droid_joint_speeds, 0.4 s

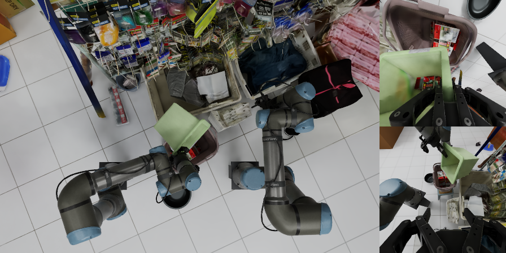R joints -88 -73 -108 -103 117 -115, 308 -386 704, -22 48 -85, 92 39 -2, 88. L joints -160 -89 -121 -70 124 62, 145 19 552, 45 31 -84, -68 72 -10, 23. Camera 129 -59 2106, 9 0 -100, 0 -100 0

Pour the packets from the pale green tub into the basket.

[0.00, 0.00, 0.00, 0.00, 0.00, 0.00, 0.00, -0.23, -0.37, 0.23, -0.52, 0.37, -0.58, 1.00]
